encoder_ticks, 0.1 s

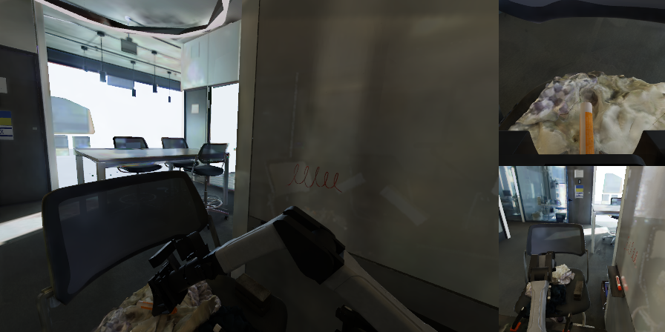R joints 12 147 109 1 -16 -10, 613 175 41, 69 43 -58, 51 -86 -3, 36. Camera 119 418 537, 62 -77 -15, -77 -63 5
2190,3720,3289,2057,1870,1935,36

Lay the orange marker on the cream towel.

2182,3635,3288,2012,1879,1938,36
